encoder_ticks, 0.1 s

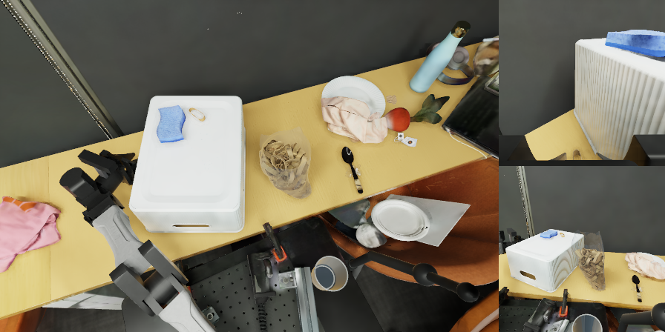R joints 37 169 142 9 67 17, 616 274 54, 85 -51 -12, -52 -86 -1, 34. Camera 150 0 827, 45 -7 -89, -15 -99 0
2469,3969,3661,2153,2810,2245,34

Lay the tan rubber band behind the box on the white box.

2467,4033,3700,2149,2797,2230,34
